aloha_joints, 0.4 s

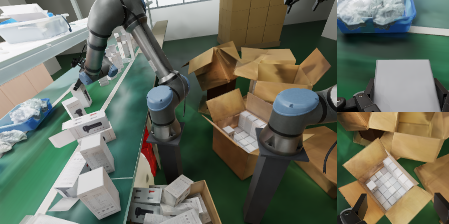R joints -72 -54 -111 -76 82 15, 376 -311 1176, 51 1 -86, 0 -100 -1, 88. L joints -16 -118 -109 0 119 -29, 198 917 889, -30 70 -65, 92 39 0, 74. Camera -566 5 1314, 76 29 -59, 26 -96 -13
[-0.275, -2.063, -1.909, -0.008, 2.069, -0.499, 0.85, -1.265, -0.936, -1.943, -1.318, 1.431, 0.254, 1.00]

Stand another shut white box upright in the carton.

[-0.246, -2.045, -1.945, 0.056, 1.986, -0.541, 0.85, -1.265, -0.936, -1.943, -1.318, 1.431, 0.254, 1.00]
